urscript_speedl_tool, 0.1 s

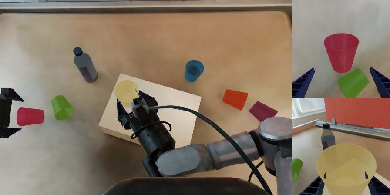R -63 647 272, -50 18 85, 86 1 51, 69. L -478 746 234, 3 98 21, -1 -21 98, 103. Camera 850, 0 93 38, 100 0 0

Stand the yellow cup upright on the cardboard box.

speedl(in_tool([-0.059, 0.001, 0.010, 0.00, 0.00, 0.00]), a=5) # right
rq_move(185) # right
speedl(in_tool([0.000, 0.000, 0.000, 0.00, 0.00, 0.00]), a=5) # left
rq_move(0) # left
